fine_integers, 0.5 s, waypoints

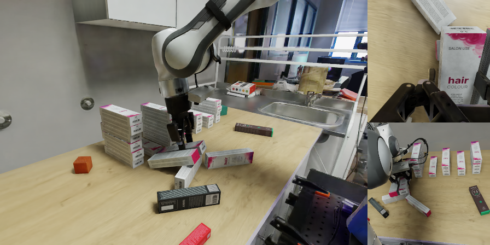R 508 129 69, -22 -7 -97, -28 96 0, 55. Camera 135 569 365, 62 -70 -35, -75 -66 2
50834,12862,6882,4111,-28871,529,5511

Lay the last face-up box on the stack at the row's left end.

51340,12850,5855,4230,-29010,652,1189
